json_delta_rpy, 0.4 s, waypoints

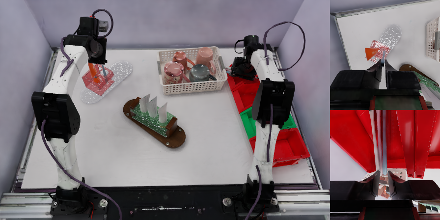R 556 -318 67, 34 -7 -94, -89 29 -35, 24. L 525 256 181, 63 0 -78, -8 -99 -6, 11. Camera -173 2 946, 52 -1 -86, -1 -100 0

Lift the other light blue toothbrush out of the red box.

{"right": {"position": {"x": -5.4, "y": 7.8, "z": -11.0}, "rotation": {"roll": -0.1, "pitch": 1.5, "yaw": 0.7}, "grip": 0.25}, "left": {"position": {"x": 2.8, "y": -6.3, "z": -3.5}, "rotation": {"roll": 1.2, "pitch": 0.5, "yaw": -0.4}, "grip": 0.00}}
